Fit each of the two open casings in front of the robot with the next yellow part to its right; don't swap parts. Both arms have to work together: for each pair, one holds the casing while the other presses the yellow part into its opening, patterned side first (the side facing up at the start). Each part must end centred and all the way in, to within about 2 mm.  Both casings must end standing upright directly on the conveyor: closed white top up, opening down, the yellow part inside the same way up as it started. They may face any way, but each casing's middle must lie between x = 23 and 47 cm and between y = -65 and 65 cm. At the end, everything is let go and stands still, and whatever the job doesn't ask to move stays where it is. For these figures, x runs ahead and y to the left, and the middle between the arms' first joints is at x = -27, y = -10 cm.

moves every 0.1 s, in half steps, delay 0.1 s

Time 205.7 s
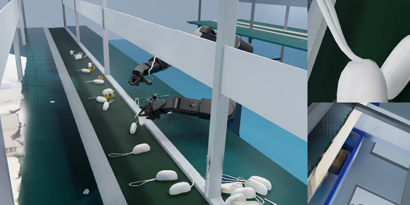C520 R467640720476521405531409472003e518623832 L480673673422553535563559551029e588644626

R506510500 L490536456504482465490
R504508499 L492538463506484466490
R503504499 L492538461506484466490
L493538459504482463490
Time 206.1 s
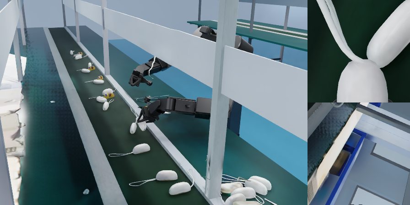C520 R468641721476521405531409472003e518623833 L479679666434570529570541559029e583643627

L492538461504482463490
L493536466506484464490
L494538468506484464490
L497538467504482463490
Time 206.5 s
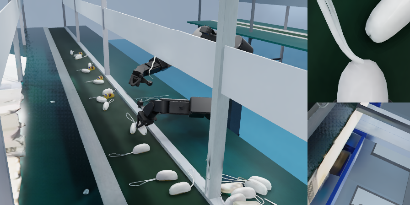C520 R468641721476521405531409472003e518623833 L479685661451584525571521567029e576641629

L498538474505482461490
L500536481506484464490
L501536485497488471490
L503538486491494478490
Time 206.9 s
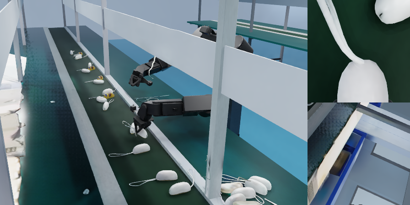C520 R468641721476521405530409472003e518623833 L478690658470593523568503574029e567638633

L505534491491496484490
L505530491490496486490
L506528494492498487490
L505526493492498487490
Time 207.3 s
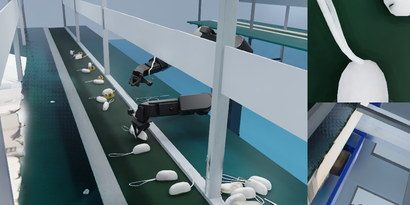C520 R468641721476521405530409472003e518623833 L478694658478596518566501575029e563637636

L505522491491498488490
L507522492493498491490
L507522492493498491490
L507516492494498492490
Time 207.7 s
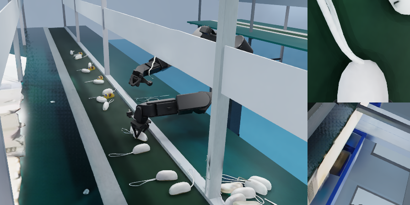C520 R468641721476521405530409472003e518623833 L478697658483598513566501575029e560635637

L505510493
L505510493
L505510493
L505510493
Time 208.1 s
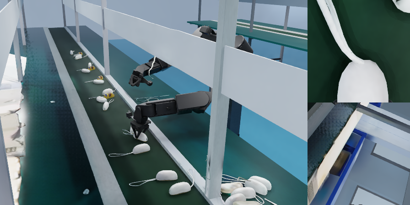C520 R468641721476521405530409472003e518623833 L478697658485598512566501575029e559635638

L505510493
L506510494
L506510494
L506508496
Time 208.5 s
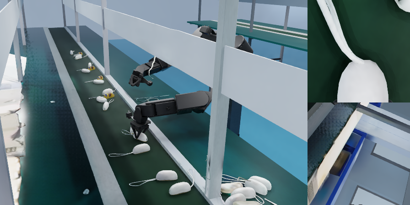C520 R468641721476521405530409472003e518623833 L478697657485598512566501575029e559635638

L506508494
L506508496
L506508496
L506508496
L506508496
L506508496
L506506496501498498514
L506506494501498498514
L504500495501500498517
L500486500500502500508
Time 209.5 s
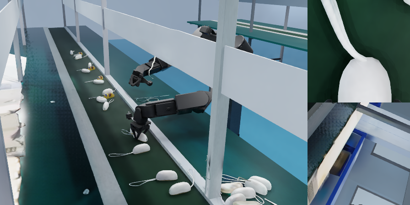C520 R468641721476521405530409472003e518623833 L478698657486598511565500576042e559635638

L499452502512500515500
L494416504524500529500
L506396496525502536500
L526402492524500534500
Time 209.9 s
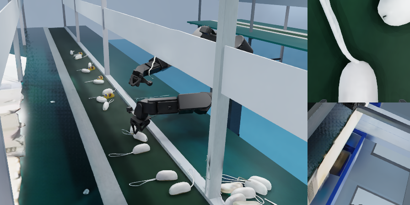C520 R468641721476521405530409472003e518623833 L477688659477595521566499575047e563636635

L522440499514502522500
L508470503502502511500
L499484502
L501488504
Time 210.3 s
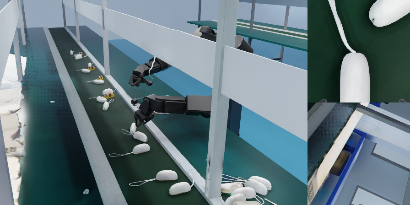C520 R468641721476521405530409472003e518623833 L480679658467590529566500575047e572639631

L501490503
L503490503
L502492501
L503498499
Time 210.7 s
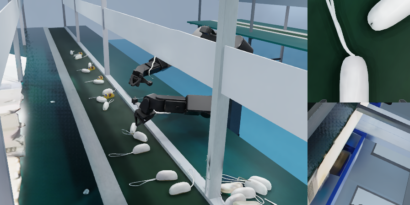C520 R468641721476521405530409472003e518623833 L480678659466589529566501575047e572639631

L501500496
L503500497
L502500494
L502500494
hold
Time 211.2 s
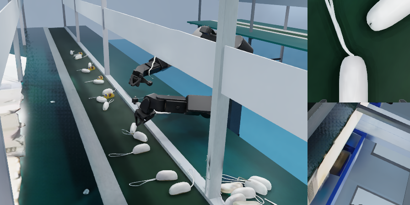C520 R468641721476521405530409472003e518623833 L480678659465589529566501575047e572639630

hold
hold
hold
hold
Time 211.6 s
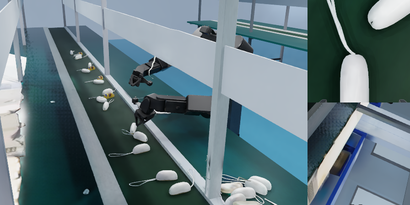C520 R468641721476521405530409472003e518623833 L480678659465589529566502575047e572639630

hold
hold
hold
hold
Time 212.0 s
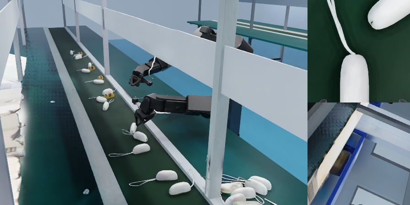C520 R468641721476521405530409472003e518623833 L480678659465589529566502575047e572639630

hold
hold
hold
hold
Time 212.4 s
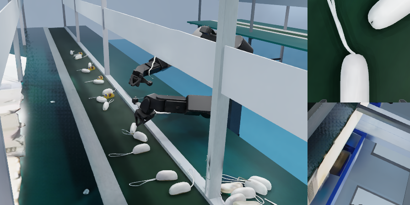C520 R468641721476521405530409472003e518623833 L480678659465589529566502575047e572639630

done
